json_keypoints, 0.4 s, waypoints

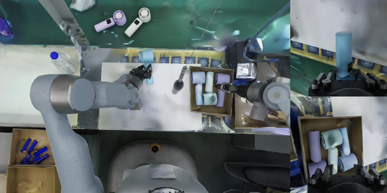R 417 -254 147, 25 40 -88, 9 90 43, 45. L 516 53 83, 58 -25 -77, -4 94 -34, 34. Camera 208 42 1285, 14 1 -99, 3 -100 -1
{"right": {"points": [386.9, -301.7, 252.6, 413.8, -282.9, 132.7, 419.9, -224.7, 160.7]}, "left": {"points": [446.0, 82.7, 175.7, 514.6, 77.9, 73.8, 517.0, 27.4, 91.9]}}

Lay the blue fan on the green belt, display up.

{"right": {"points": [386.5, -301.6, 252.4, 413.9, -283.0, 132.5, 419.9, -224.5, 160.8]}, "left": {"points": [492.3, 64.5, 167.0, 575.8, 47.8, 81.9, 570.1, 28.6, 82.4]}}
